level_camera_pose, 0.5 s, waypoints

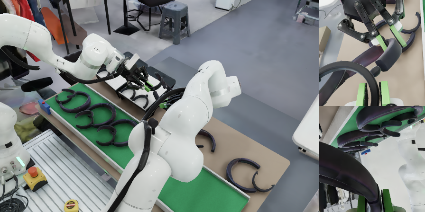R 14 851 944, -89 43 15, -24 -18 -95, 14. L -50 811 1015, 77 55 -32, -51 24 -83, 13. Camera 1051, 0 67 74, 100 0 0
R504713486411543515476482405014 L488703504577555468449524417013

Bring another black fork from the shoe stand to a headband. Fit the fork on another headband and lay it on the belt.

R503713487409540514477481404000 L488703504581550468451527417000
